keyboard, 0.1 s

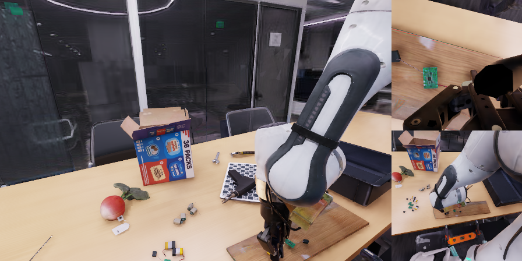R 203 475 369, 8 98 -19, -77 -6 -63, 21. Camera 506, -1 32 95, 100 2 0

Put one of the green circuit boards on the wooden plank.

> s1 x21
